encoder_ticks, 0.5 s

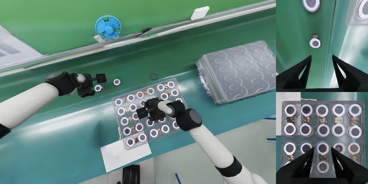R joints -14 54 -30 -119 -14 13 -79, 384 -109 30, -17 44 -88, 94 33 -1, 52. L joints -68 27 -81 -65 21 42 -51, 509 203 47, 0 1 -100, -94 -33 0, 61. Camera 348 -59 589, 26 0 -97, 0 -100 0
1884,2658,1702,689,1884,2195,1152,52,1274,2359,1132,1314,2282,2526,1463,61

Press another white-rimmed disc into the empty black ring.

1886,2653,1703,703,1881,2180,1159,52,1274,2359,1132,1314,2282,2526,1463,62
